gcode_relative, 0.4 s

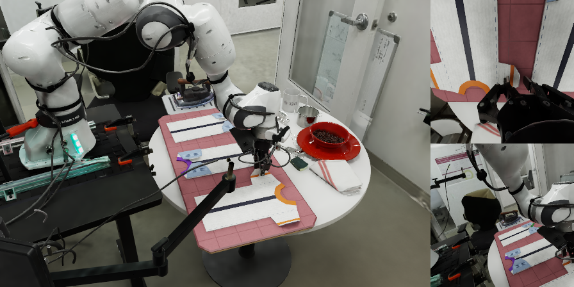R 584 -214 46, -1 0 -100, 19 98 0, 44. Camera -33 -1011 894, 38 71 -59, 88 -47 0

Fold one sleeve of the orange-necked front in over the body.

G91 G1 X0.2 Y-0.1 Z0.5
